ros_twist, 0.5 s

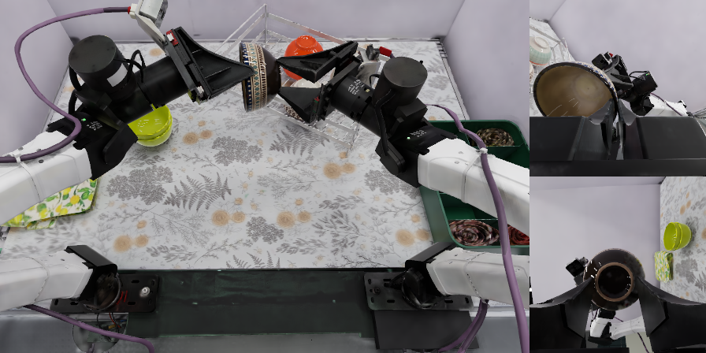R 297 -45 297, 69 72 -1, -3 2 -100, 58. L 260 22 346, 50 -86 12, -56 -21 80, 6. Camera -136 -8 706, 50 0 -87, 0 -100 0

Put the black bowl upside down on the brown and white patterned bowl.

right_twist: {linear: {x: -0.002, y: 0.001, z: 0.000}, angular: {x: 0.00, y: 0.00, z: 0.00}}
right_gripper: {position: 0.018}
left_twist: {linear: {x: 0.004, y: 0.004, z: 0.001}, angular: {x: -0.01, y: 0.00, z: 0.01}}
left_gripper: {position: 0.034}
